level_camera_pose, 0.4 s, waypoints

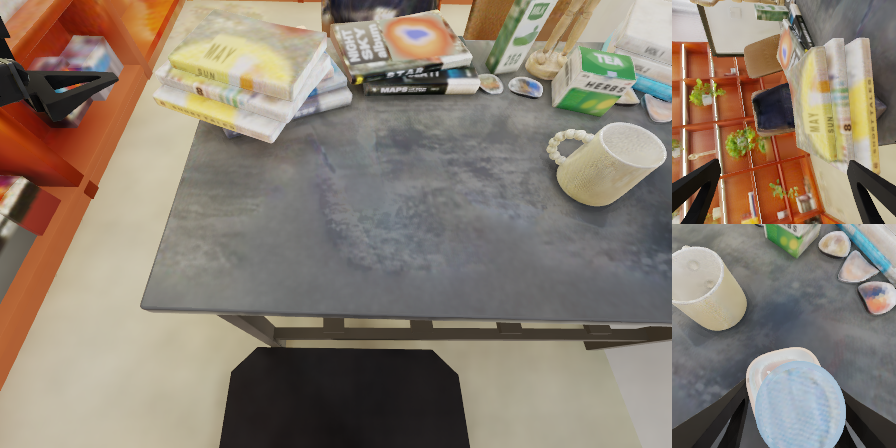R 554 269 206, -25 76 59, 92 1 38, 58. L -239 164 305, 67 34 65, -24 94 -24, 99. Base. Camera 387, 0 88 47, 100 0 0
R638567302475576559592501538058 L440541326567534565476594476099 B500500500

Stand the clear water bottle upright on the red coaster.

R639568301475577559592501538018 L440541326567534566476594476099
